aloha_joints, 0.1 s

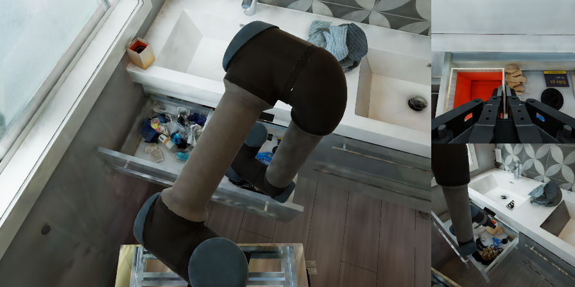R joints -198 -32 133 -218 -81 -16, 521 14 -156, 49 1 -87, 1 -100 0, 4. Camera -12 -7 814, 41 15 -90, 31 -95 -2
[-3.452, -0.562, 2.315, -3.808, -1.417, -0.285, 0.04]

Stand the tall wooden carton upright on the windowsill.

[-3.488, -0.774, 2.486, -3.765, -1.402, -0.314, 0.04]
